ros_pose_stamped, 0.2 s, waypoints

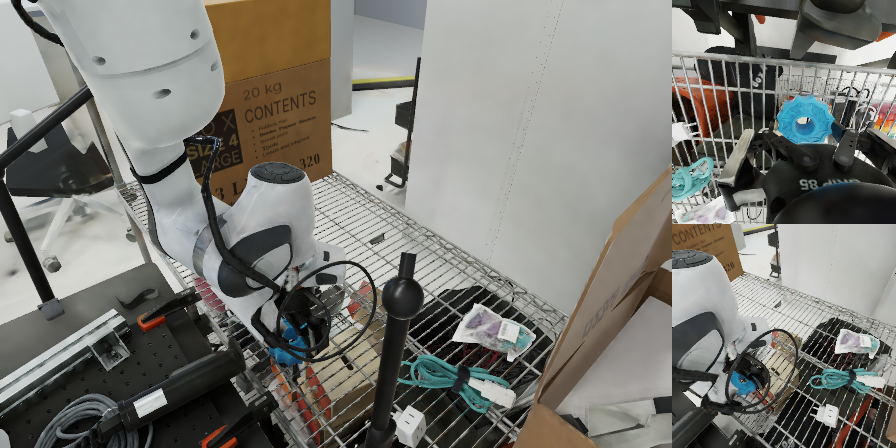R 466 -17 13, -1 0 -100, -15 99 0, 88. Camera 253 -435 626, 47 64 -61, 81 -59 0
pose: {position: {x: 0.4656, y: -0.0171, z: 0.0129}, orientation: {x: 0.074, y: -0.997, z: -0.001, w: 0.006}}
gripper: {position: 0.0882}

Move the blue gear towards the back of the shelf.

pose: {position: {x: 0.4545, y: -0.0178, z: 0.0163}, orientation: {x: 0.073, y: -0.997, z: 0.000, w: 0.002}}
gripper: {position: 0.0884}
